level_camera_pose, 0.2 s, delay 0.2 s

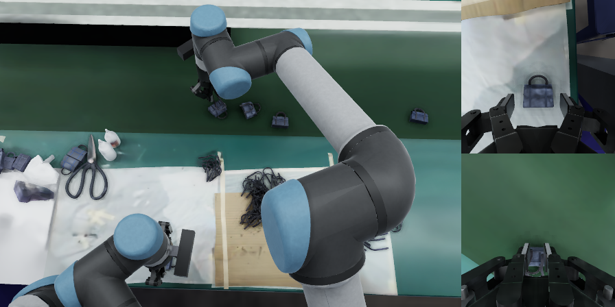R -46 939 564, 0 100 -1, 78 0 63, 18. L -156 951 124, 0 100 0, -14 0 -99, 60. Camera 988, 0 93 38, 100 0 0
R488735391500600499578500563018 L461738281500600500486500401060

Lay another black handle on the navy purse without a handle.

R488737392500600499578500562000 L460742281500600500486500401060
